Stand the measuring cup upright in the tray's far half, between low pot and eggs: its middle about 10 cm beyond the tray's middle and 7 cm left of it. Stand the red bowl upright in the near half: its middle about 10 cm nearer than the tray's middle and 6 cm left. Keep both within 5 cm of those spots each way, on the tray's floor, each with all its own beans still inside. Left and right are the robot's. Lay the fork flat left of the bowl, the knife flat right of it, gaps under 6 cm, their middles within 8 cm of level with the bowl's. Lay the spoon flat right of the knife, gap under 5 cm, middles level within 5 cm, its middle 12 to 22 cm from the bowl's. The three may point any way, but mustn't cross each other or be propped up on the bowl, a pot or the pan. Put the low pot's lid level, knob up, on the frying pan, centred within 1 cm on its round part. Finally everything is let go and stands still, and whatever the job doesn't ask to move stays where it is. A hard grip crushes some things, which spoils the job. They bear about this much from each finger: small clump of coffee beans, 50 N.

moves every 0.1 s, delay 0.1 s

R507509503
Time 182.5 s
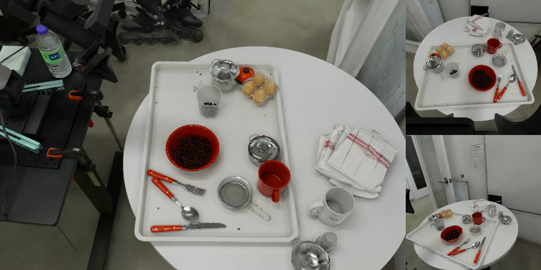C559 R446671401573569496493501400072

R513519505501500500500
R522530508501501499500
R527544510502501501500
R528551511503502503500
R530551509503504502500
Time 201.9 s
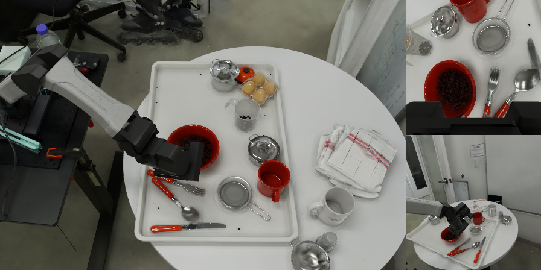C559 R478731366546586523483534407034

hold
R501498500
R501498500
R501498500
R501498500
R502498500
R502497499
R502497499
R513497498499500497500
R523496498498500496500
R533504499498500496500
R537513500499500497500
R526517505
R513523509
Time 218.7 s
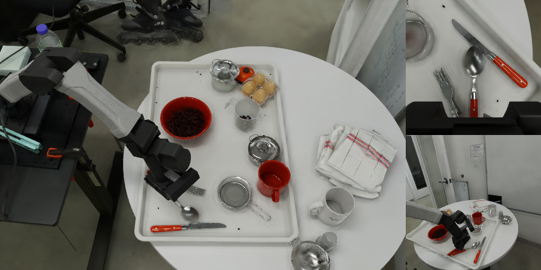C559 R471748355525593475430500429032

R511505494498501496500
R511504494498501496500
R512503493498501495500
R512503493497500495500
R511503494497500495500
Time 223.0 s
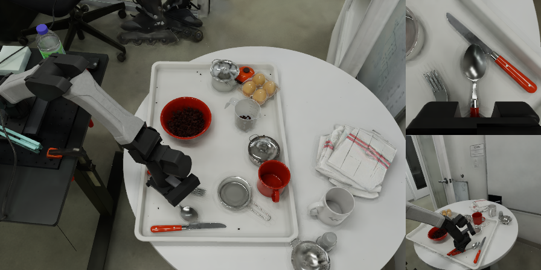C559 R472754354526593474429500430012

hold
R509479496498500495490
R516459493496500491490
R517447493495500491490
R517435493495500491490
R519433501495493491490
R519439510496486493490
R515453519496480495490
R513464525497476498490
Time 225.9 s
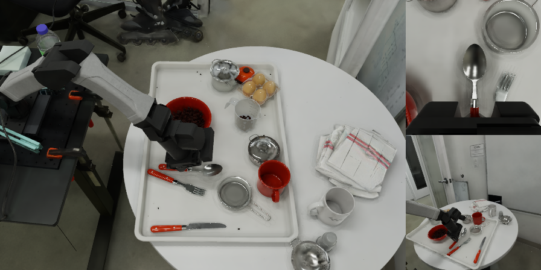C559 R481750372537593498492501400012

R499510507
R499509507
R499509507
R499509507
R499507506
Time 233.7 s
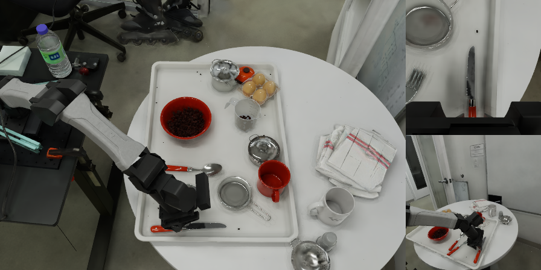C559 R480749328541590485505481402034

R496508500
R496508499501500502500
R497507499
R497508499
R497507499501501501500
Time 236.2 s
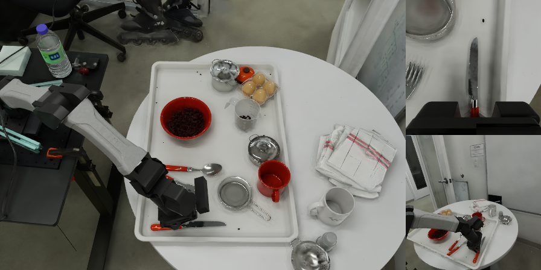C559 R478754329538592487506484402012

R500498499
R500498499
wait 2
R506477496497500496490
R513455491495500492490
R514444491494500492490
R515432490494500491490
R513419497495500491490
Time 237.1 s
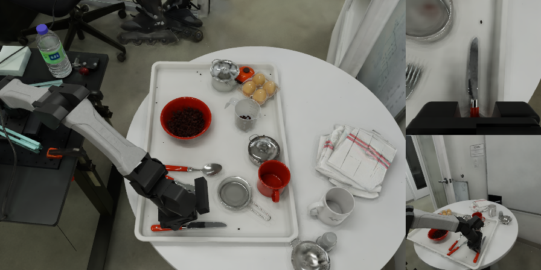C559 R479752328539591486506483402012

R511427499496500492490
R507425507498500494490
R502440524502501496490
R497451540507501499490
R495459549509501500490
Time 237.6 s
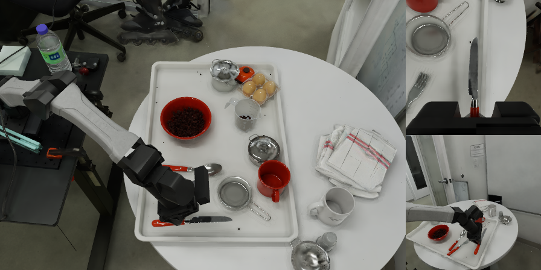C559 R481736327544588483503480402012

R496469559511501500490
R497477563512501500490
R496480563513501500490
R498480561513501499490
R499479560513502498490
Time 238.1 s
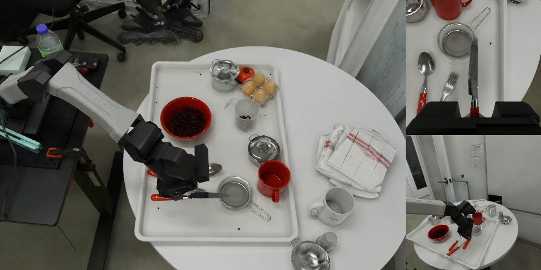C559 R480733344541591491501490401012

R500478559512502497490
R500482558512502497490
R502487557512502497490
R503491554512502496490
R504497550511502496490
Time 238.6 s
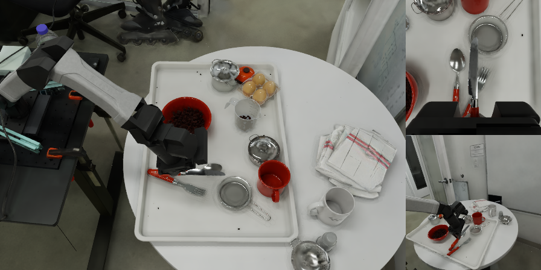C559 R477735363537593503499503400012

R504500547510502496490
R506501545510502496490
R508495534507502495490
R508500530507502495490
R506505526506501496490
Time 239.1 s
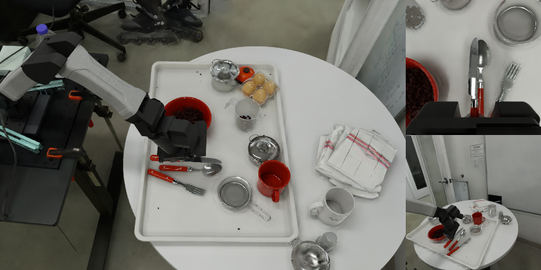C559 R476742377535593510495513401012

R504510525506501497490
R502512525506500499490
R501512523505500499490
R499514521505499500490
R498514518504499500490
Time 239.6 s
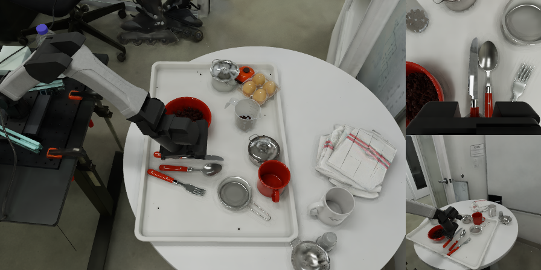C559 R477746381537592512494516401012

R500513516504499500490
R499512515504499499490
R500511515503499499490
R500511514503498499490
R501511514503498499490
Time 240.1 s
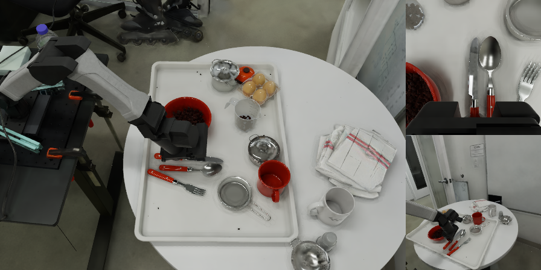C559 R477750382537592513493516402012

R500508514503498500490
R499505514503498500490
R499501514503498499490
R500499514503498499490
R500500514503498499490
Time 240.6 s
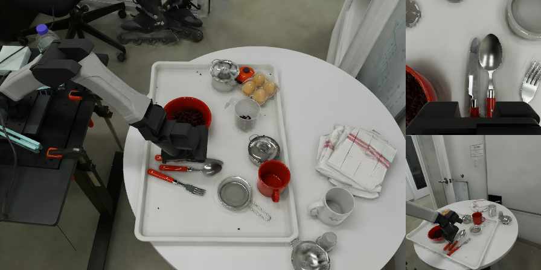C559 R477752382537592513493516402012

R499500514503498500490
R499499512503499500490
R499498508
R499498503
R500497500
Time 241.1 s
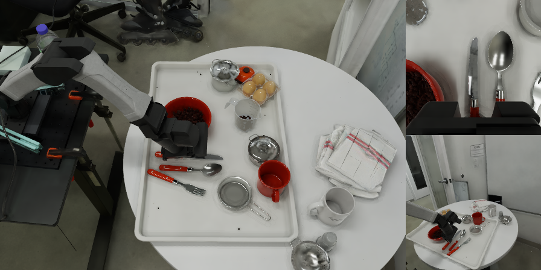C559 R477753385537592516495519402012

R501496499
R501496498
R501496498
R501496498
R501496498
R501496498
R501497499
R501497499
R501497499500500499514
R501497499500500499514
R501497500500500499513
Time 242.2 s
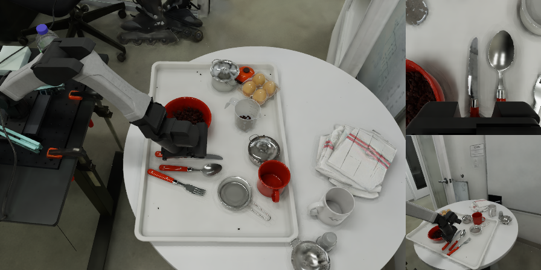C559 R477753386537591516494520402020

R501497500
R501497500
R501497500
R501498500
hold
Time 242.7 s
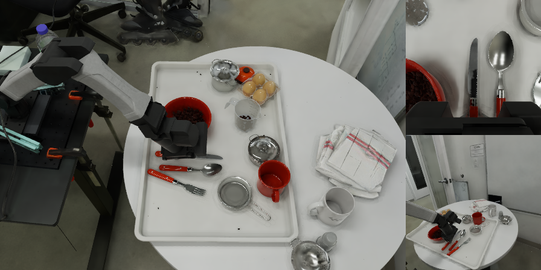C559 R477753386537591516494519402024

hold
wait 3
R508481498498500496500
R516462496497500491500
R515451495497500491500
R512449495497500493500
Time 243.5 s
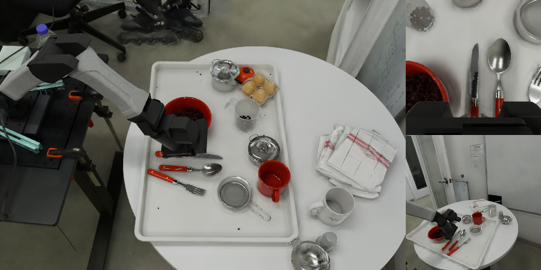C559 R479747385542590515495519402024

R493463489497505499500
R475477483496510506500
R470490484497511509500
R463496474495516511510
R462498468493519510510
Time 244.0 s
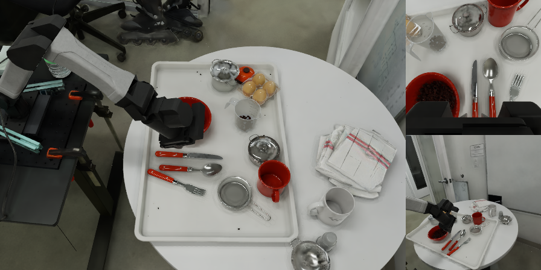C559 R480731382550586510492516402026

R466500472493516509505
R469503472493516509500
R473506474493515509500
R473510476494514509500
R476509479495512509500
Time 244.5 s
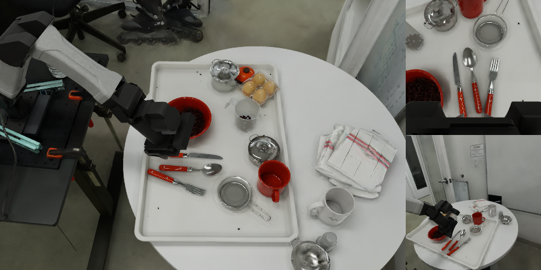C559 R471730374545589496474509404035

R480510483496509508500
R484511487496507507500
R484513490497506507500
R485515491497506507500
R487515491498505506500
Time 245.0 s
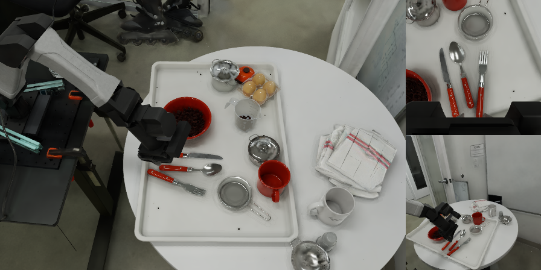C559 R467732371541591491467505406035

R488516490498505506500
R488518490498505506500
R489517490498505506500
R490517491498504506500
R491516492498503505500
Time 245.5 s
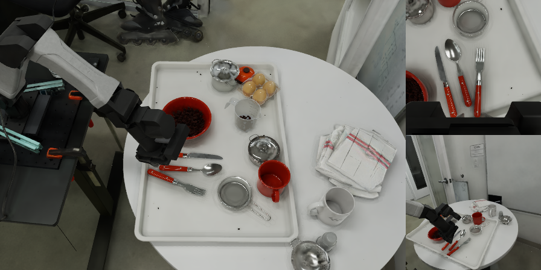C559 R466733370539591489465504407035

R491516493498503505500
R491516493498503505500
R491515493498503505500
R493514494499502505500
R494513496500502504500
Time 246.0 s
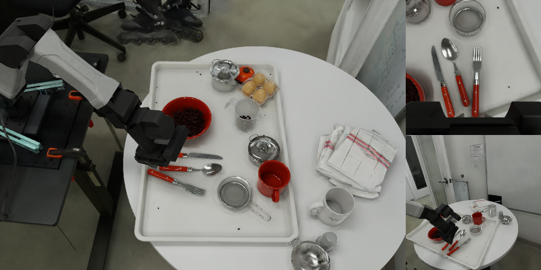C559 R465734368538592487463502407035

R496510499500501503500
R499503500
hold
hold
hold
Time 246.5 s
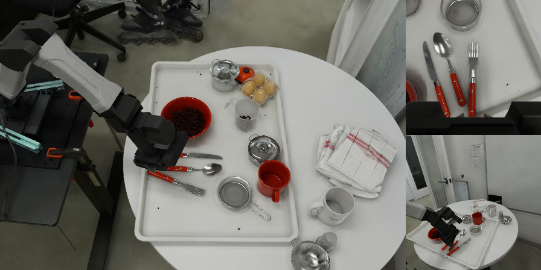C559 R463737367534593486462500408035

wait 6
R512502496500500499500
R523505491499501497500
R531515488499501497500
R529522489
R525524490500502499500
R517522493
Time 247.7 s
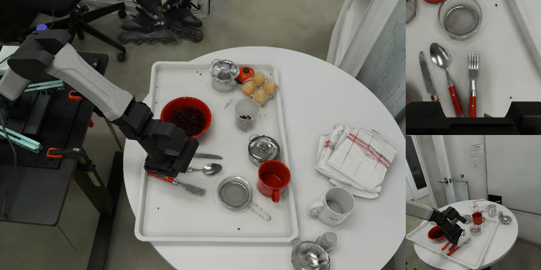C559 R471742365535593486461501408035

R511518495
R508514496499501499500
R508510496
R506510497
R506508497
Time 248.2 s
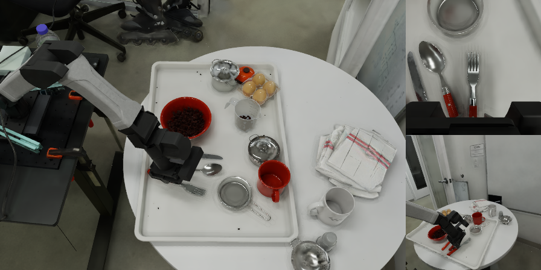C559 R472750364533593487460501408035

R506508497
R503510497
R500513498499500500500
R498514499
R497512500
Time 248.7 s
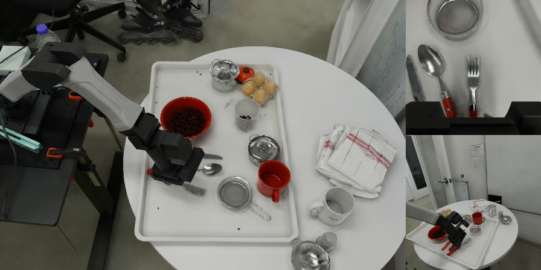C559 R474751364535593486460501409035

R497510500
R498507500
R498507500
R497507500
R497507499
R497507500
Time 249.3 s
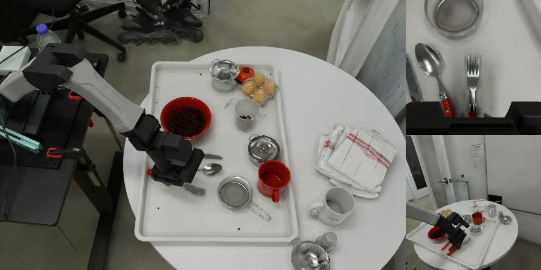C559 R473752364535593485459501409035

R497506500
R498503500
hold
hold
hold
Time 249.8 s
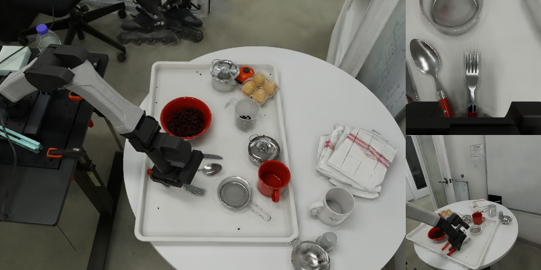C559 R473754364534593485459500409035

R500499500500500500466
R500499500500500500466
R500499500500500500481
R500499500500500500490
R500499500500500500490
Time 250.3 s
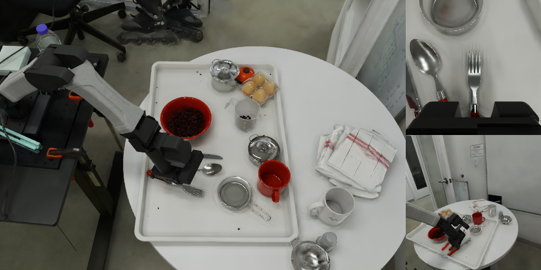C559 R473754364534593485459500409011

R500499500500500500490
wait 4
R513480497499500496490
R525461493498500493490
R529440496497499491490
R531422498496499490490
R518426514496498493490
R509434529497497496490
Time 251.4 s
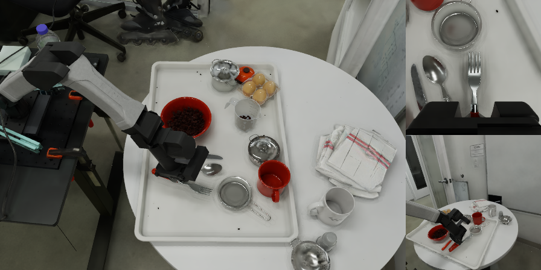C559 R478745362538591483460500409011

R501448537498496499490
R496462543498496501490
R490472544498497503490
R488476543498497504490
R490478544498497503490
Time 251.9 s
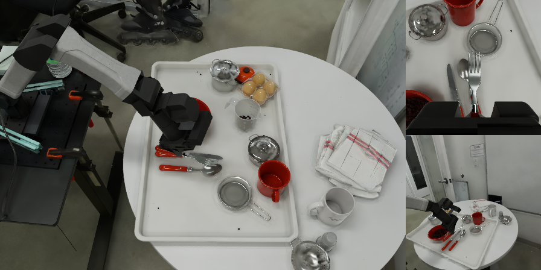C559 R481732377541590483467497406011

R494477543497497502490
R495478541497498502490
R497480542497498502490
R499481542497498501490
R503480541497498500490
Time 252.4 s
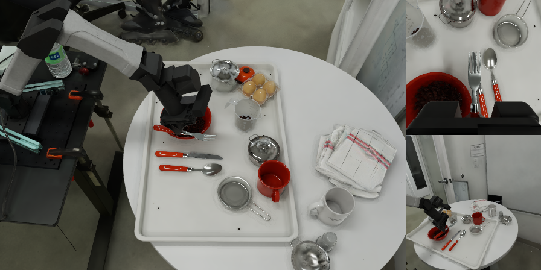C559 R479731395537591483476492403011

R506480541496497500490
R508480542496497499490
R506485541496498500490
R502493542496498502490
R498500542496498504490
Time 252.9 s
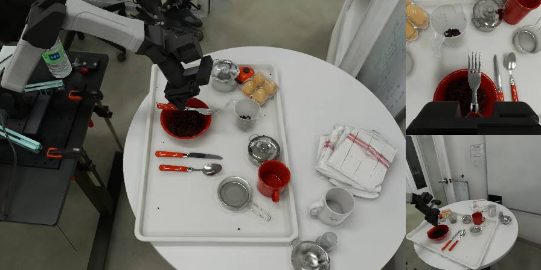C559 R481726413540590481483487402011

R497502540496498504490
R497506540496498504490
R498508539496498503490
R499509535496498502490
R499517531496498502490
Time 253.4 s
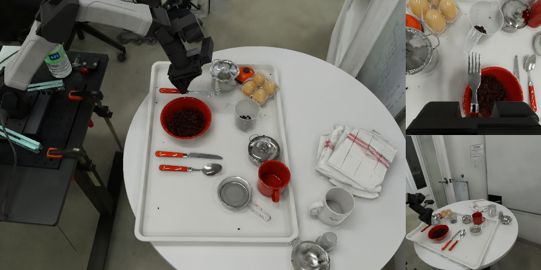C559 R482729431539590480491482402011

R499524527497499502490
R501522521
R501525515498500501490
R504523511
R507521509
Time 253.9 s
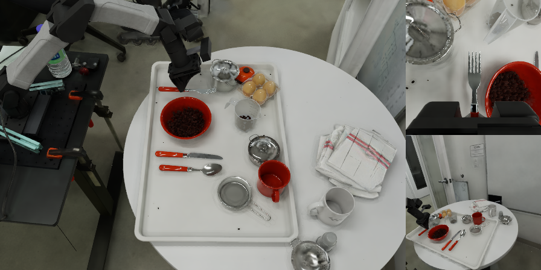C559 R479741439535591477496477403011

R509514509501501496490
R507513507501501497490
R505512506
R503513505
R501514504
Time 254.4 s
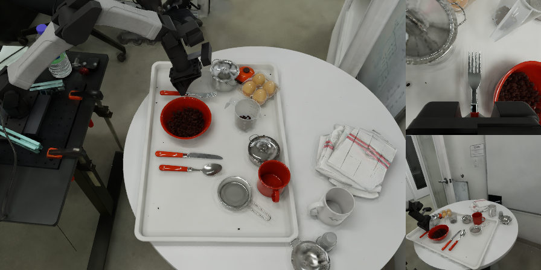C559 R480746440536590477496477403011

R500512504
R499512503500501500490
R499513503
R498513503
R499513503
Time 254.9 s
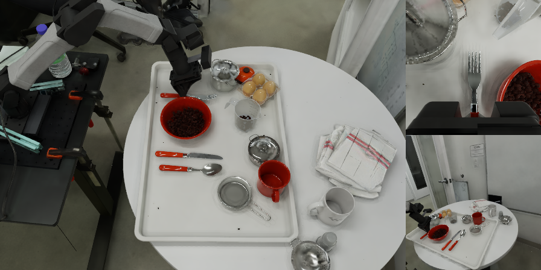C559 R480750440536590476495477403011

R499510504
R499508504
R499506504
R499505503
R499505503
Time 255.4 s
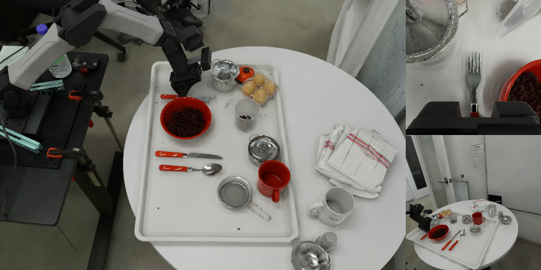C559 R480751440536590477495477403011

R499505503
R498505502
R498503502
hold
hold
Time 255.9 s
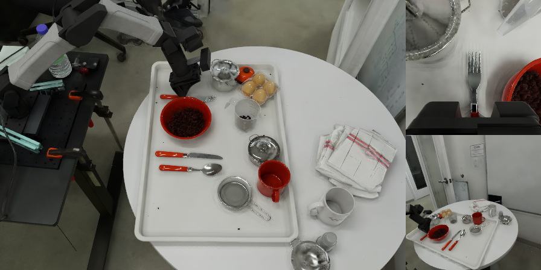C559 R479753441536590476495477403011

hold
hold
R501499500500500500515
R501499500500500500515
R501499500500500500514
hold
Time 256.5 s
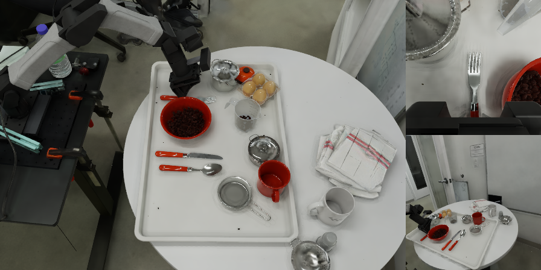C559 R479753441536590476494477403027

hold
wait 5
R502499500
R502499500
hold
hold
